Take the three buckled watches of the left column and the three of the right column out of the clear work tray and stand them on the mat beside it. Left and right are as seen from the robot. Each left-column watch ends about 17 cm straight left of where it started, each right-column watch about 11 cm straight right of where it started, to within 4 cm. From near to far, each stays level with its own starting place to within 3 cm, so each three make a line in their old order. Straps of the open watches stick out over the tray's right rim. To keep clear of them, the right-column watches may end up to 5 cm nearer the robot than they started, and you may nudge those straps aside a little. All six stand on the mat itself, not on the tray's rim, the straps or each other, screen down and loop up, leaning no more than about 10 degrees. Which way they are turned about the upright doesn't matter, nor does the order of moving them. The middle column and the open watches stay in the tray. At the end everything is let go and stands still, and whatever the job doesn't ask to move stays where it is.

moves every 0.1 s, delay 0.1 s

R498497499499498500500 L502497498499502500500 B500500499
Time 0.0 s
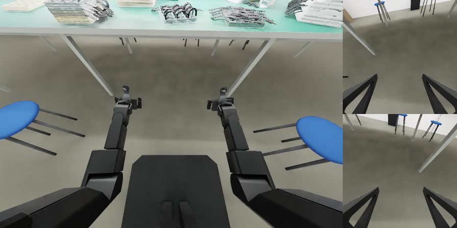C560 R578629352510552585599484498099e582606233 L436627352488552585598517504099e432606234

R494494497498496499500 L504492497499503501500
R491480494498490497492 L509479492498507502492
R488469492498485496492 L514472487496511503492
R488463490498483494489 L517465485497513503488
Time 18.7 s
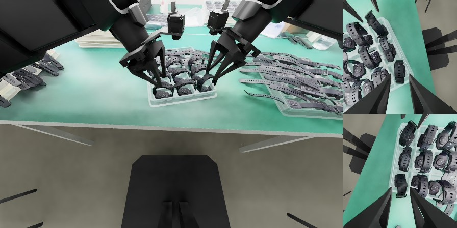C559 R532551316459590482464503593039e620509295 L495551307542589486475496403038e400515297

R495511494e496494503 L502506501
R494513493e495493503 L503511498
R497511494 L504512496e504492502
R496506495 L504511495e505489502
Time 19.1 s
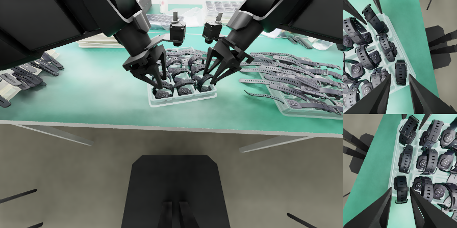C559 R531555316460590481465504593039e619508295 L496553308542590487476497403038e401513298

R496506497501498500500 L501508500502501503500
R496507500503498500500 L503504503504501501500
R496507499 L503506501
R496504497e498499502 L502504499
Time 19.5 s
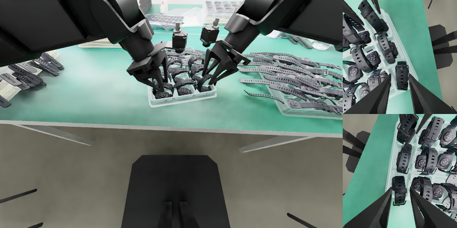C559 R530556317461590484464501593039e618508296 L496556309541591489476499403038e402510298

R497501497e498497501 L502504499
R499501498 L501504499
R499502498 L501504498
R499502498 L501504498
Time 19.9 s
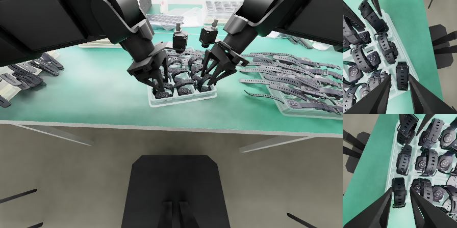C559 R529556316459590483464501593039e618508296 L496556309541591489476499403038e402510298

R499502498 L501504499
R499501497 L502503499
R499501498 L501502499
hold
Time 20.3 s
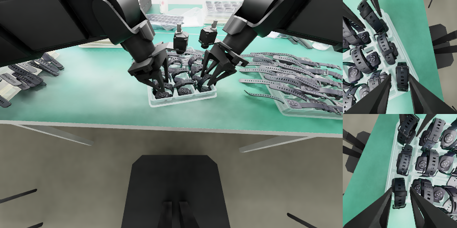C559 R529557316460590483463501593039e618508296 L497556309541591489475499403038e402510299

hold
hold
hold
R500500500501500500472 L500501499500500500472
R500500499501500500472 L499501497500500500472
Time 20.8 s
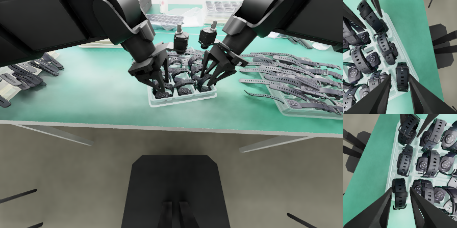C559 R529557316460590483463501593033e618508296 L497556309541591489475500403032e402510299

R500499499500500500485 L499500497500500500485
R501499499500500500491 L499500497500500500491
R501492503502500500492 L500492500502501500492
R501484506504500500492 L499485503504501500492e500482497
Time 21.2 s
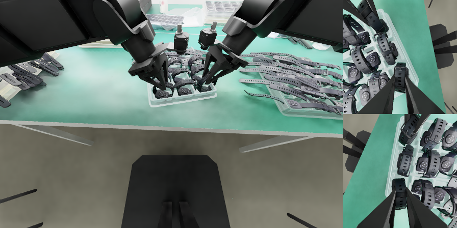C559 R529557316460590484463500593020e618507296 L497556309541591489476500403019e402510298

R500476506503501500490 L499476503503500499490e500476495
R500473504 L499469503
R507476504501503500490 L487473502502496500490
R515480503501505501490 L474476501502493499490
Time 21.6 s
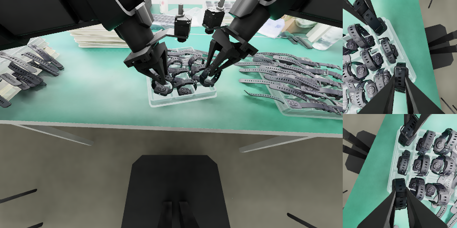C559 R529548316461591486462498593019e618502295 L496549309540591490475501403019e401504297

R523489502499506500490 L462482500501491499490
R528495500498506500490e519489478 L461488496500492499490
R527499498498506500490e517490478 L463491494499493499490e470493465
R520499499499504499490 L476492495500496499490e481490475
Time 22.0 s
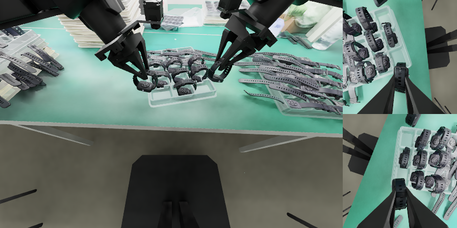C559 R535544316460591486467499594019e622498290 L483546308541591493486499401019e392502287

R519501498499504501490 L474495497501495500490
R521503498498504501490 L470500495500495500490
R527505498498505500490 L461501494499493499490
R520504500498505500490 L472500497499494499490
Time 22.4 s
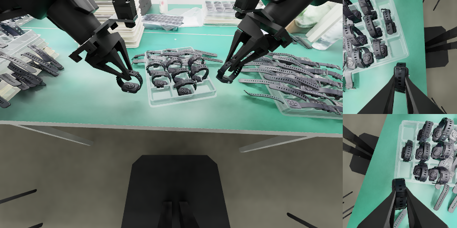C559 R542544315459590487470501595019e626497285 L472545307542591496492499400019e384501277

R518508499498504500490 L476505496498495500490
R519512497498504500490e511502486 L475510494498496500490
R522514497498506500490e513503483 L470511495498493499490
R518510498498504500490 L478510496498494500490e489501478
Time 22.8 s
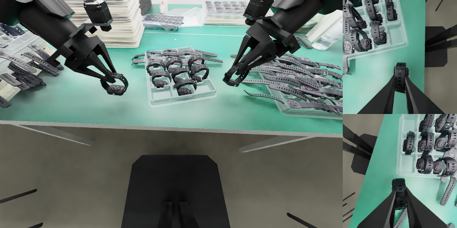C559 R548548314459590486474503597019e630498281 L462547306542591498499498400019e378502267

R511508499500503501490 L487512497498496500490e494499487
R509512501500503500490 L490511499500497501490
R510514499499503500490 L490507500501496500490
R508511500499503500490 L491506499501497499490
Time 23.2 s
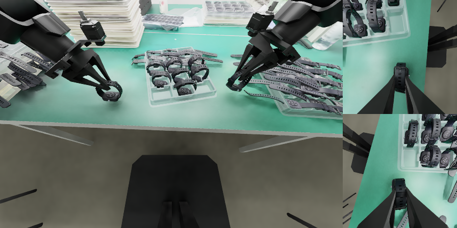C559 R552551314459590487476504597019e632500278 L456552305542591498504496400019e376503262

R507509500500503501490 L493506497500498500490
R506506501 L495506497
R505505501 L497507498500499500490
R503504504502502500490 L498507501502499500490
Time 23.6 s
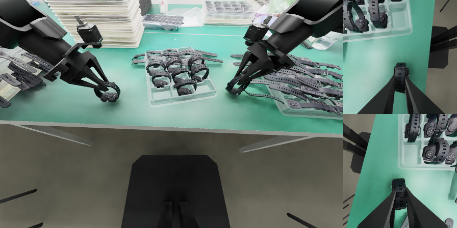C559 R553555313459590487478504597019e633502277 L454554305542591500507497400019e375504260

R503506505503502500490 L499508500
R502506504 L499507500501500499490
R503503503 L499505500
R503501503 L499502499
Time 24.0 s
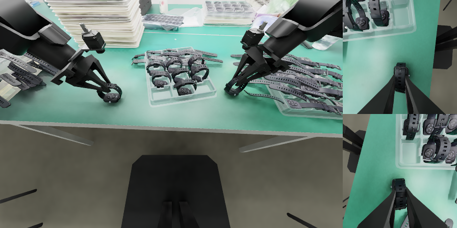C559 R553557314459591489478502598019e633503278 L454556306542591503507500400019e375505260

R503499503
R503499503
R503499503
R503499503
R504500502
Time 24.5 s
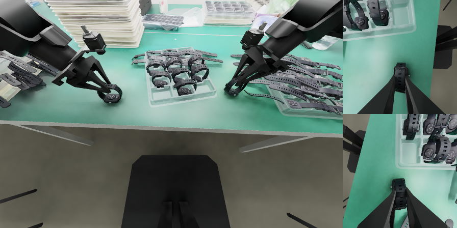C559 R553557314459590489478502598019e633503278 L454557306542591502507500400019e374505260

R503501502
R502501501
hold
hold
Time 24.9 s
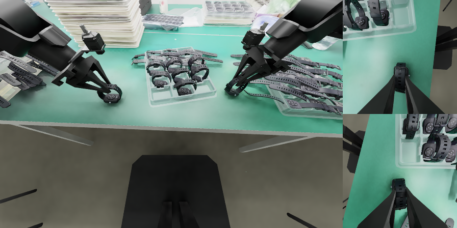C559 R554557315459590489479502598019e634504277 L454557306542590503507500400019e374505259

R501500501501500500520 L500500500500500500521
R501500501501500500520 L500500500500500500521
R500493503502500500516 L500493503502500500515
R500487505503500500500 L500485506504500500500
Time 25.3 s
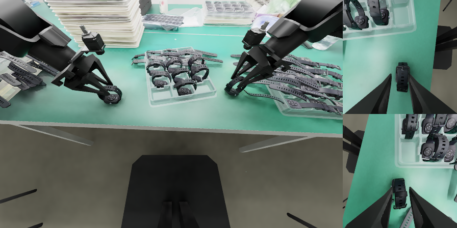C559 R554557315458590490479501598037e634503277 L454557306542591503507499400037e374505259

R498478505503500500500 L502475506504500500500
R497470505 L504468505504500500500
R489472505 L516466506504500499500
R482476504 L527470505503500499500
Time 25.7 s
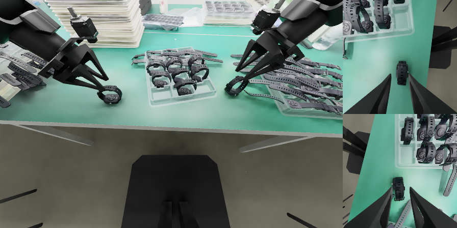C559 R554549316458590493480498598038e633500276 L454550307542591504509500400038e375503259

R474484504500500500500 L538478505502503500500
R471491505 L542484505501503500500
R475496503498499499500 L535489505
R475498508498500499500 L533491510501502500500
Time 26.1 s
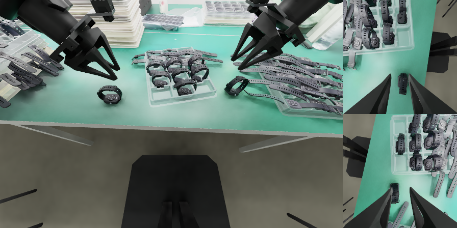C559 R546543318457590494483499598038e630496280 L466544309542591504510499401038e380500269

R476500515499501499500 L533493516
R477502517499501498500 L534494518500501500500
R484502512 L522495515
R488503511499501499500 L516496515501499500500
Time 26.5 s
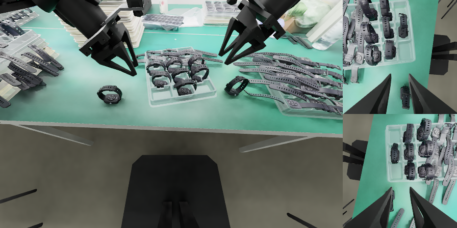C559 R538542322457590493484500599038e624494287 L478544313542591502508498400038e387497280

R489504512 L514498515
R488505511499501499500 L515498515
R488506509 L514499513501499501500
R491505507 L510499511
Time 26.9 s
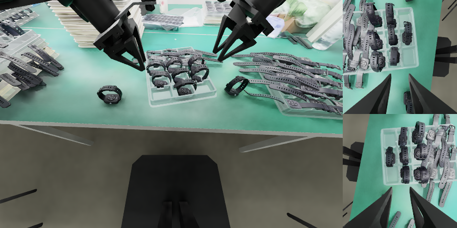C559 R534542326457590494486500599038e620494290 L483543317542591503510499400038e391496284

R493505507500501499500 L509500509
R493505506 L508500509
R493504505 L508501509
R491504505 L509501509
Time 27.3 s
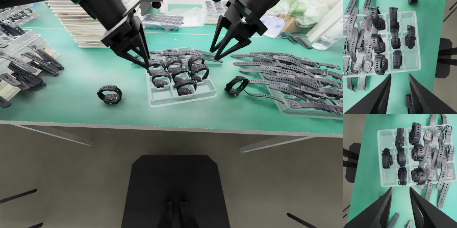C559 R533542328456590494488500599038e619494291 L485543319542591504510499401038e394495287

R492504505 L508502508
R494504503 L505502506
R496503502 L503502504
R496503501 L502502503
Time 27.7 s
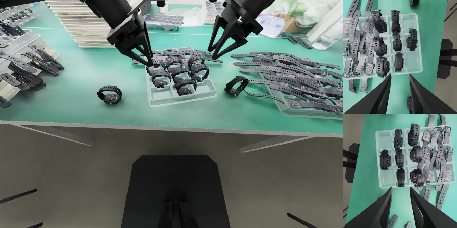C559 R532542329456590494488500599038e617494293 L487543321542591504510499401038e395495289

R496503501 L502502503
R496503501 L502502503
R497503500 L502502503
R499502500 L502502502
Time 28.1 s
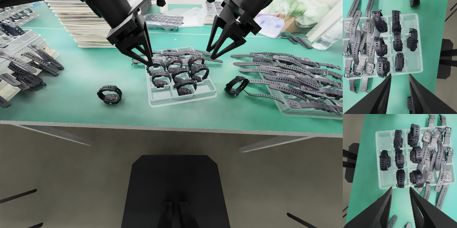C559 R531543329457590494487500599038e617494293 L487543321542591504511500401038e396495289

L501502501
hold
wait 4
R496509497498502500500 L508509498498506499500
R493516495496503500500 L515517495497513499500
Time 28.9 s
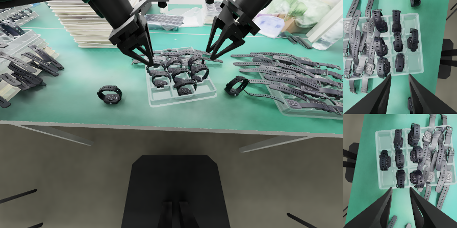C559 R530543330457590494488501599038e616494294 L488543321542591503509500400038e397495290

R494515492496500499500 L512516497496509500500
R493515492 L508514500
R491515493 L505513502
R490518491 L505517499
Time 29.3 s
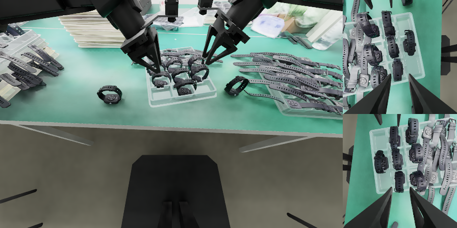C559 R529548330457590494492503600038e615496295 L492549321543590497499497400038e401498294

R491515491 L506515497
R493511493 L506511497
R495509494 L505509497
R495508493 L503509497
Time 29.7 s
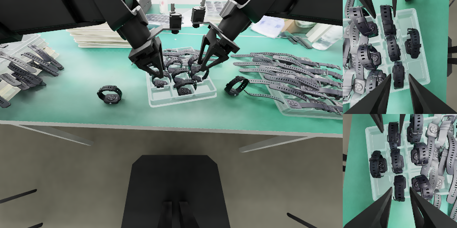C559 R526554330457590493491504600038e614499297 L494554321543590497500497400038e402501296

R496507493 L503507497
R496506496502498500500 L502505500502501500500
R496506499503498500500 L502505502503501500500
R496503497 L502504501502500500500
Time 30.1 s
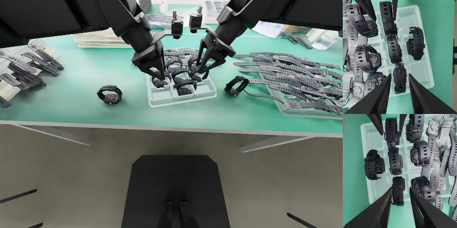C559 R525556330458590495492502600038e613500298 L495556322543590499500499400038e403502297

R496501496 L502502499
R497499496 L501501497
R498499496 L500500497
R498499496 L500500498
R498499496 L500500498
R499500496 L500500498
R499500497 L500500498
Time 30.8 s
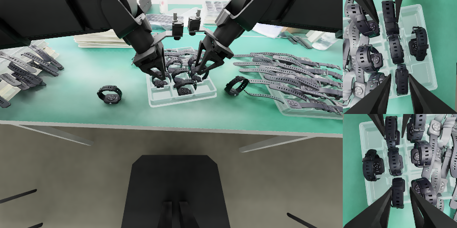C559 R525557330458591495491501600038e613501299 L495557323542591500500500400038e403502298

L500500498
hold
hold
hold
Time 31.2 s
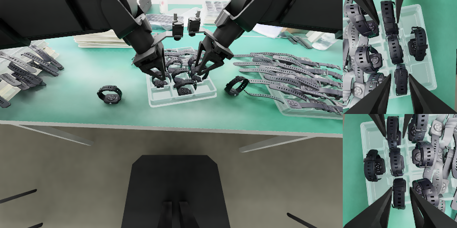C559 R525557330458590494490502600038e613501299 L495557322542591500500500400038e403502298

hold
R500500499501500500472 L500500499500500500473
R500500499501500500472 L500500497500500500473
R501499499501500500485 L500500498500500500485
R501499501500501500491 L500499498500501500491
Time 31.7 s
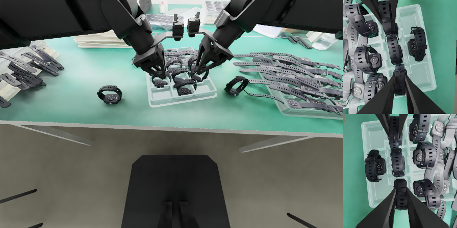C559 R524557329458591494489501599021e613500299 L496557322542591500500500400020e403502298

R501491504502501501491 L501491502502501500491
R501483507504501501491 L501483505504500500492
R501475507504501500490 L500475505503500500490
R501469505 L501466505503500499490
R509472506502500501490 L488465506504499499490
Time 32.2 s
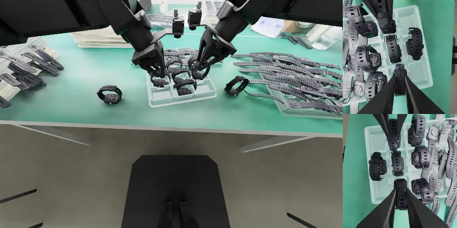C559 R524552329458591496489500599020e613498298 L495554321541591499499499400019e402501297

R517477505501499501490 L476470504503498499490
R523486507500500500490 L464480504502496499490
R529490509500502501490 L461486502501496498490
R530494507499503501490 L462489500500496498490
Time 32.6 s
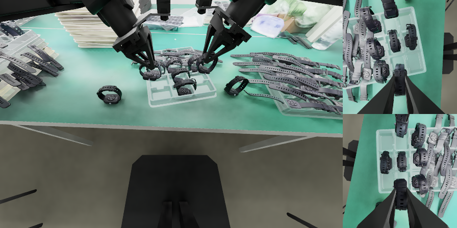C559 R528546327459591493483500599020e615495295 L486547321541591500500500400019e397498291

R522496507499503500490 L474490501501497499490
R522498507 L474492501501497499490
R524501506500501500490 L470495499
R531503506499502500490 L461497500501497500490
